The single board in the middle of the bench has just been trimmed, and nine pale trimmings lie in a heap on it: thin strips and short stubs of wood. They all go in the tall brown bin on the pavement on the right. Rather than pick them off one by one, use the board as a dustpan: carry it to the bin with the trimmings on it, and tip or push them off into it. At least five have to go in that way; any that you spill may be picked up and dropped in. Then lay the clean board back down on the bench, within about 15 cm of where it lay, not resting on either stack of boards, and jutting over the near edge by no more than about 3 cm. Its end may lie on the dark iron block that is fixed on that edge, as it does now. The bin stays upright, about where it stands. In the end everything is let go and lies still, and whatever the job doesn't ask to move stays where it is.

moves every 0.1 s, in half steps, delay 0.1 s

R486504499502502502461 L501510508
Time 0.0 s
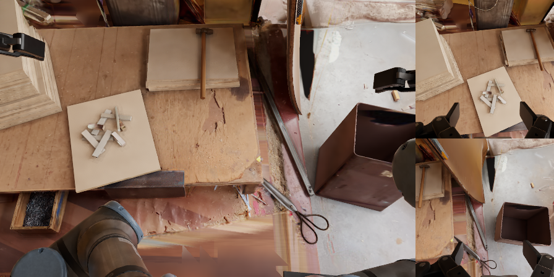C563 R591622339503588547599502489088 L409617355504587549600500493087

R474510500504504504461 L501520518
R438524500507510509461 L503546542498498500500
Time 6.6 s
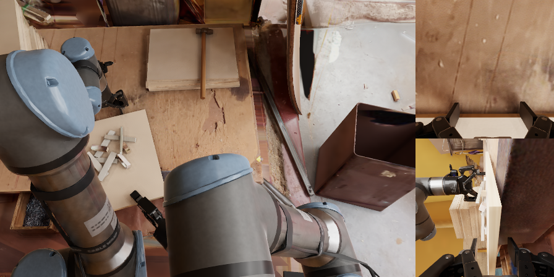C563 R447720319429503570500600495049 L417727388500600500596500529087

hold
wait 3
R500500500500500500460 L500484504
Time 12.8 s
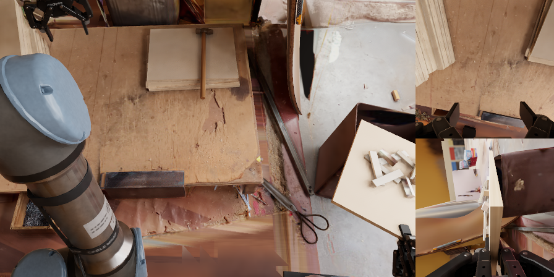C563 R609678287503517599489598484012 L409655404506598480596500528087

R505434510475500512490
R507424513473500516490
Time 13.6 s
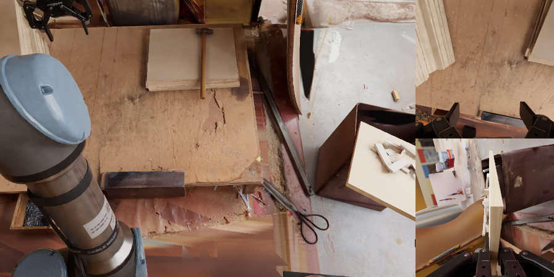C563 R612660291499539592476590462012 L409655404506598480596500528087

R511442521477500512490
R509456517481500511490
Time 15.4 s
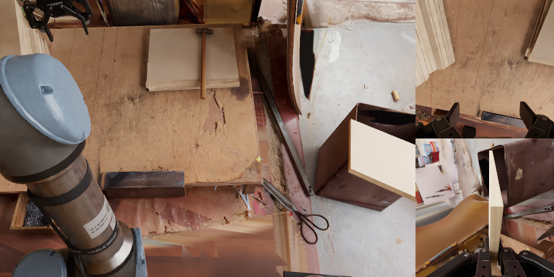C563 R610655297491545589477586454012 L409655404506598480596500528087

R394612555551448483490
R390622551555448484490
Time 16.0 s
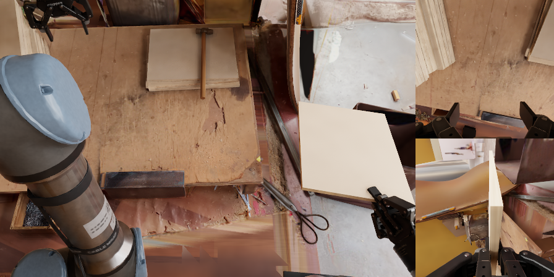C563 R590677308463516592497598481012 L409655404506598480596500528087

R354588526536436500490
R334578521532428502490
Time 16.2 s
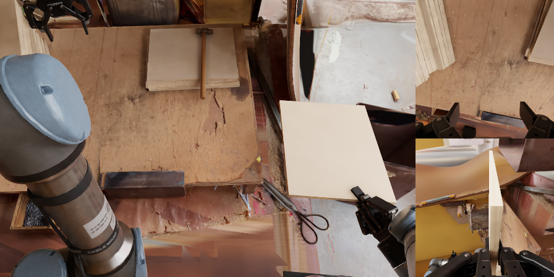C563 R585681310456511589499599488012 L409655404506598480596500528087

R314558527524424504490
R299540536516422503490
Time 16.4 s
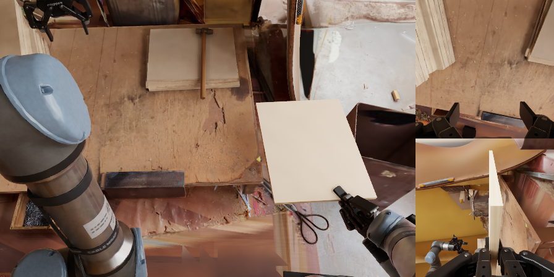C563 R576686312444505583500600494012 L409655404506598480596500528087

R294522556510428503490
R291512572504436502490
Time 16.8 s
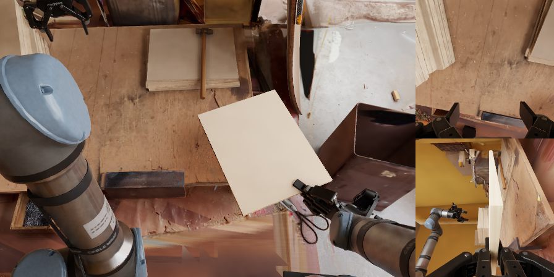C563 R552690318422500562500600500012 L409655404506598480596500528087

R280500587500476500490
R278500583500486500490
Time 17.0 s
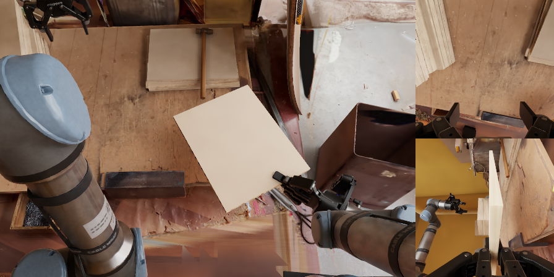C563 R539690324416500555500600500012 L409655404506598480596500528087

R277500569500496500490
R275502559500504500490
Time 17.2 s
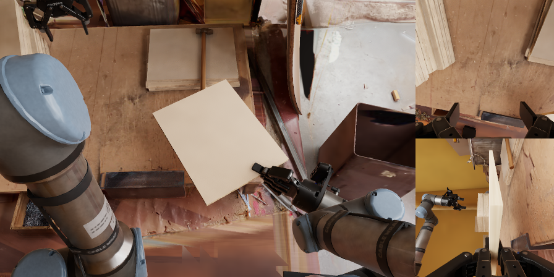C563 R523690331414500551500600500012 L409655404506598480596500528087

R279504539500514500490
R284504523500520500490
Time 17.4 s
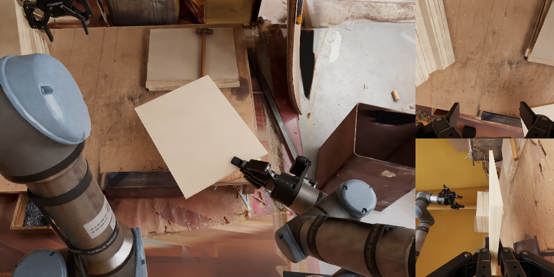C563 R510690334415500552500600500012 L409655404506598480596500528087

R291510502500530500490
R299516484500534500490
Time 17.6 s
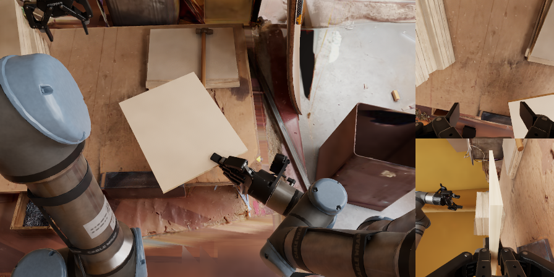C563 R500690336417500555500600500012 L409655404506598480596500528087

R306526463500542500490
R313534445500548500490
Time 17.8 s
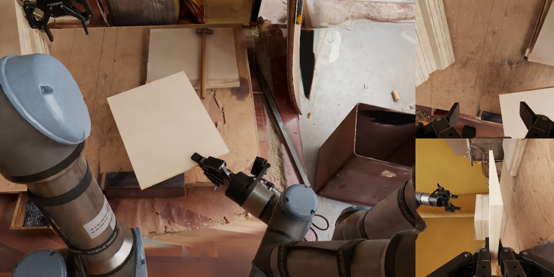C563 R484692336422500562500600500012 L409655404506598480596500528087

R321552424500552500490
R326570406500558500490
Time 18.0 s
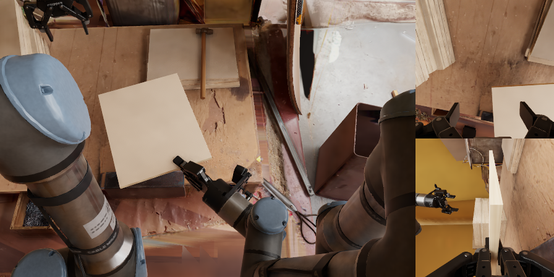C563 R475693334427500568500600500012 L409655404506598480596500528087

R356596406500552500490
R384618412500544500490
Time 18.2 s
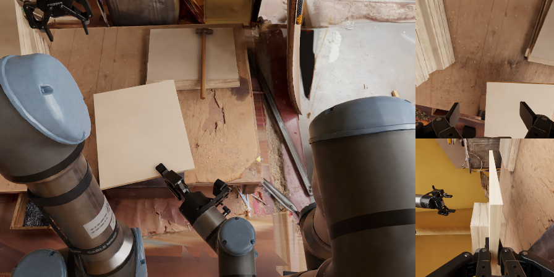C563 R464696329435500576500600500012 L409655404506598480596500528087

R426622435500532500490
R457620457500520500490
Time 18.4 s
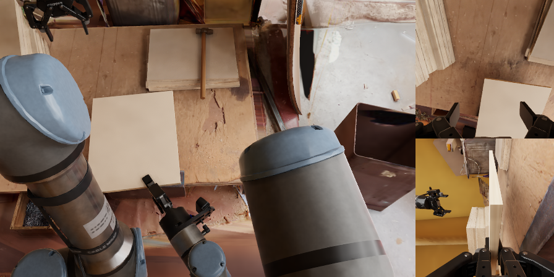C563 R456703324443500582500600500012 L409655404506598480596500528087

R480600477500512498490
R491580489
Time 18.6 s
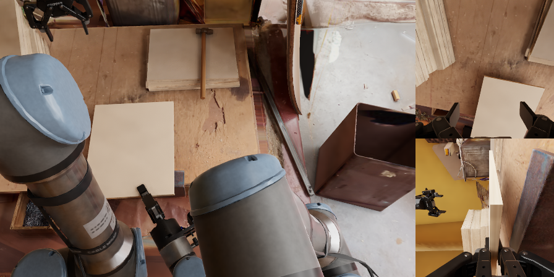C563 R453712320448500585499600500012 L409655404506598480596500528087

R496558496
R500540498
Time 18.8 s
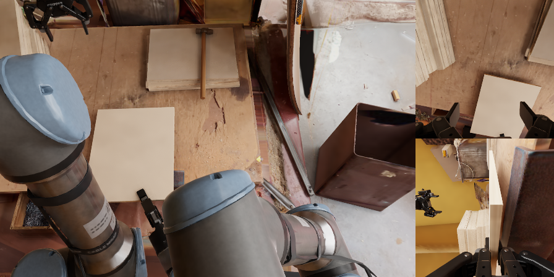C563 R452715320448500586500600500012 L409655404506598480596500528087

R502524500
R502514500
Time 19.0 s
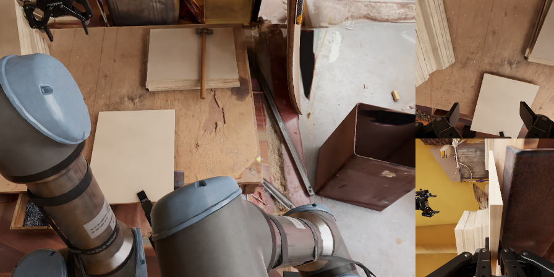C563 R452718319449500586500600500012 L409655404506598480596500528087

R502508500
R502506500
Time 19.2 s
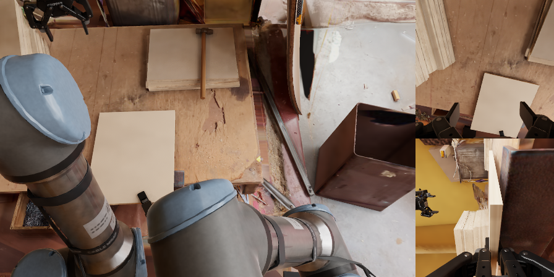C563 R452718319449500586500600500012 L409655404506598480596500528087

R502504500
hold
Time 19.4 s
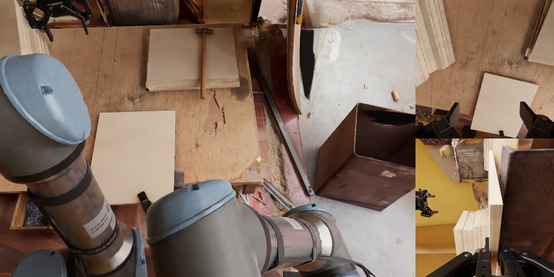C563 R452719319449500586500600500012 L409655404506598480596500528087

hold
R500500502502500500519
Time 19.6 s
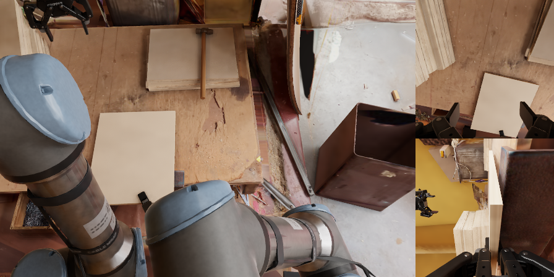C563 R452719319449500586500600500012 L409655404506598480596500528087

R500498502502500500519
R500498498502498500519
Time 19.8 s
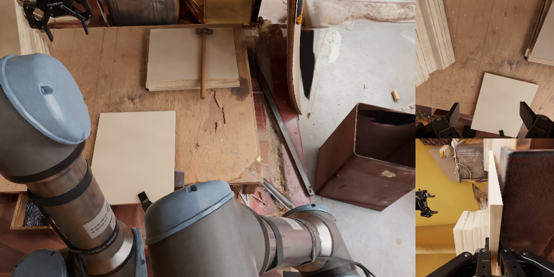C563 R452719319449500586500600500012 L409655404506598480596500528087

R500500494500498500519
R494500470500490500508
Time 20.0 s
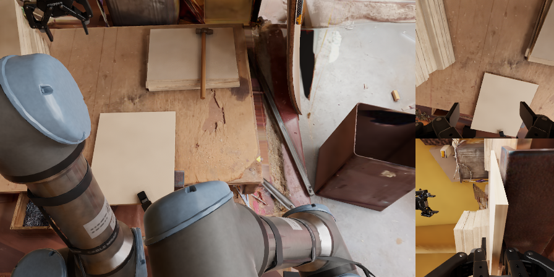C563 R452719319449500586500600500031 L409655404506598480596500528087

R488500445500482500500
R481500425500476500500
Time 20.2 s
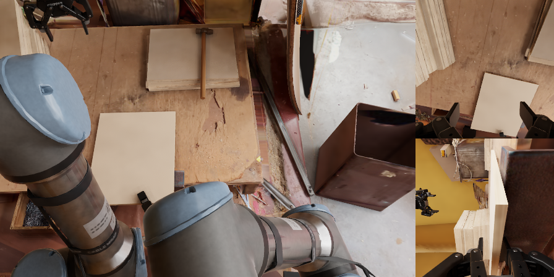C563 R452719318447500585500600500031 L409655404506598480596500528087

R480500412500472500500
R461478431500478500500
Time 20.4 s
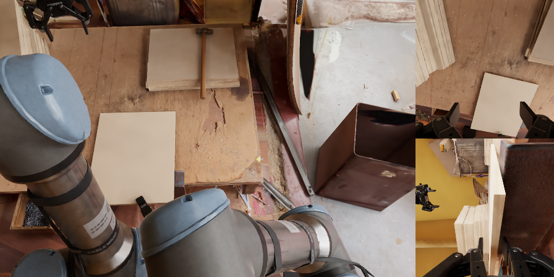C563 R451719314444500583500600500031 L409655404506598480596500528087

R443458454500484500500
R449458490500490500500
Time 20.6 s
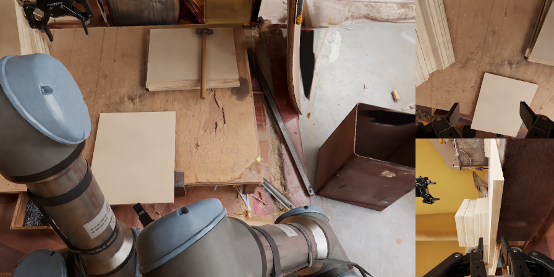C563 R449718309439500579500600501031 L409655404506598480596500528087

R459468517
R472480550
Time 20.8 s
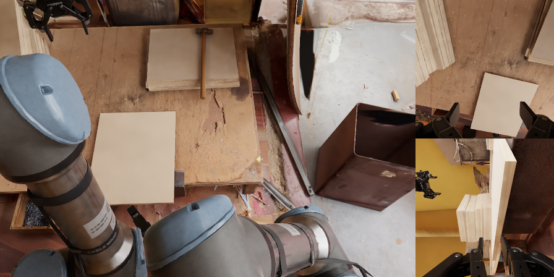C563 R446716308438500578500600501031 L409655404506598480596500528087

R485490573
R490496588
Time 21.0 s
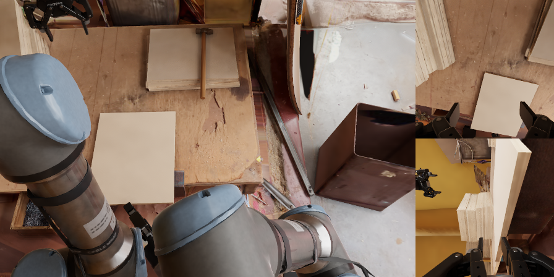C563 R444715310437500578500600501031 L409655404506598480596500528087

R494500594
R496500584
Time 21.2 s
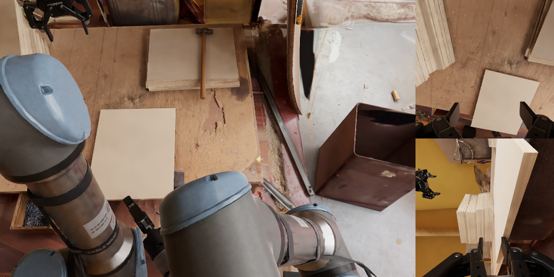C563 R443714317437500578500600501031 L409655404506598480596500528087

R497502570
R508496531
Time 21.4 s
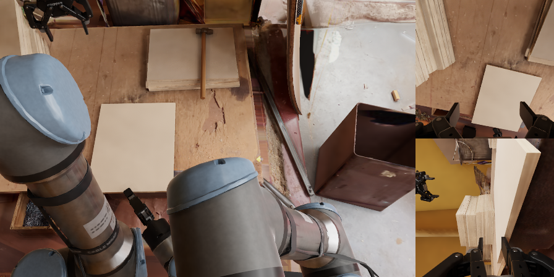C563 R443714322437500578500600501031 L409655404506598480596500528087

R520490495
R539478451
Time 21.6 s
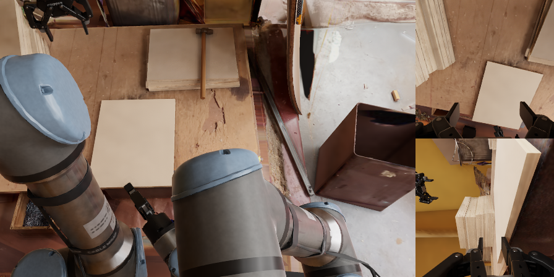C563 R444714324437500578500600501031 L409655404506598480596500528087

R556464416
R557462406
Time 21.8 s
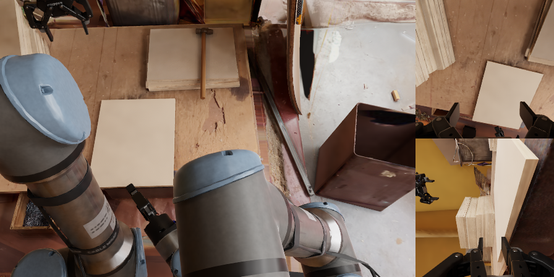C563 R446713320437500578501600501031 L409655404506598480596500528087

R556462408
R541472433
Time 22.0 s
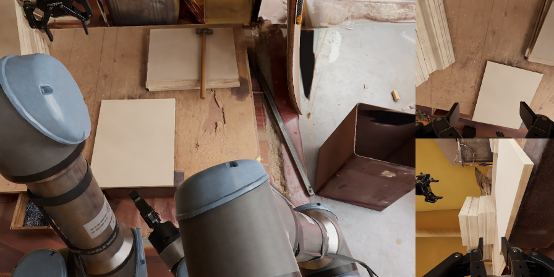C563 R449711316437500578500600501031 L409655404506598480596500528087

R527482456
R516490475
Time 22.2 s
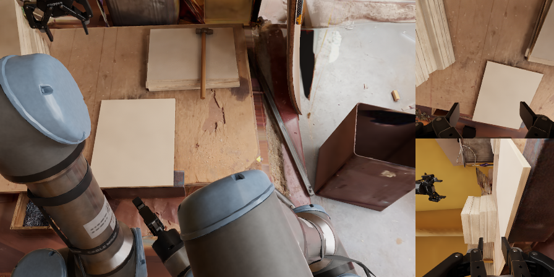C563 R452709311437500578500600501031 L409655404506598480596500528087

R507494488
R502496494
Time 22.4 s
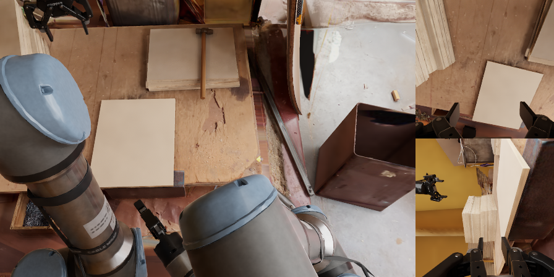C563 R453709309437500578500600501031 L409655404506598480596500528087

hold
hold
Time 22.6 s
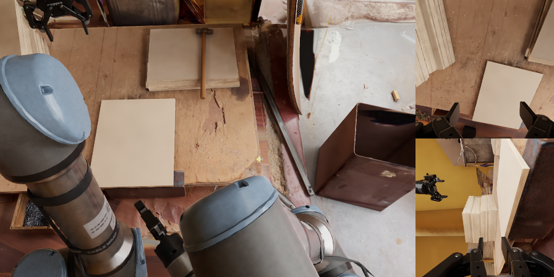C563 R453708309437500578500600501031 L409655404506598480596500528087

hold
hold
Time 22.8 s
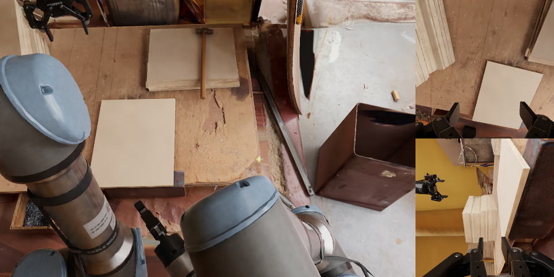C563 R453708309437500578500600501031 L409655404506598480596500528087

hold
hold
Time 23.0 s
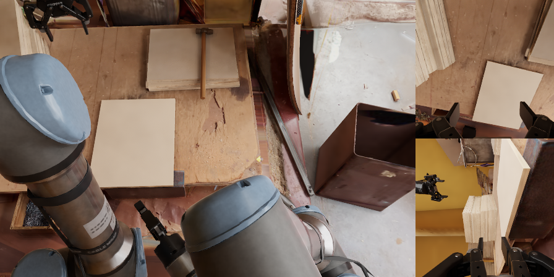C563 R453708309437500578500600501031 L409655404506598480596500528087

hold
hold
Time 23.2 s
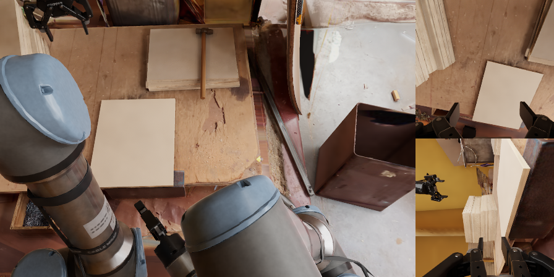C563 R453708309437500578500600501031 L409655404506598480596500528087

hold
hold
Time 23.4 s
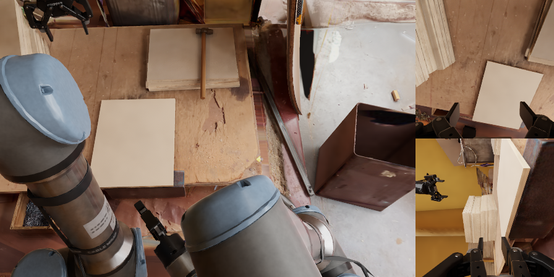C563 R453708309437500578500600500031 L409655404506598480596500528087

hold
hold
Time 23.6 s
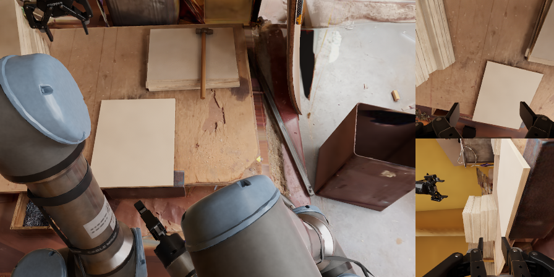C563 R453708309437500578500600500031 L409655404506598480596500528087

hold
hold
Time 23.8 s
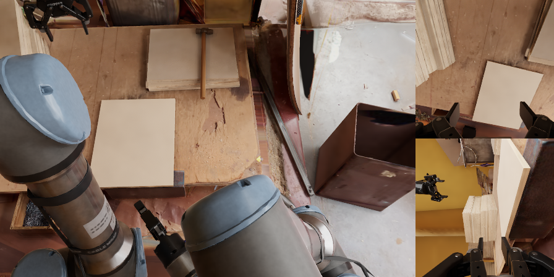C563 R453708309437500578500600500031 L409655404506598480596500528087

hold
hold
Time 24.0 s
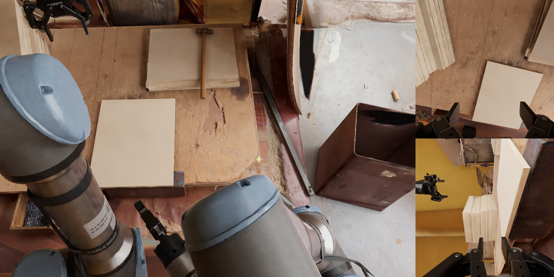C563 R453708309437500578500600500031 L409655404506598480596500528087

done
